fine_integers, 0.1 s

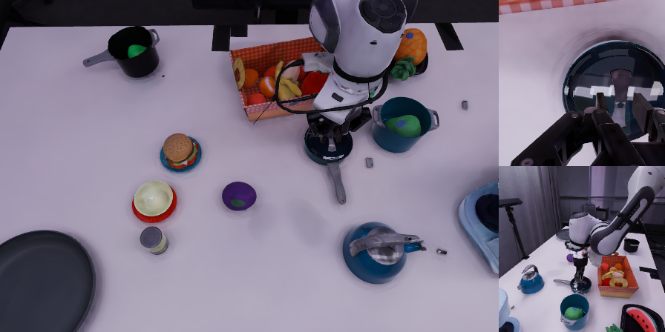R 659 53 49, 0 -1 -100, -10 100 -1, 32. Camera 1074 -137 721, -45 0 -89, 1 100 0
65881,5253,4932,1542,-31353,112,3243

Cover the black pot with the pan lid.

65882,5252,4932,1528,-31345,82,2883
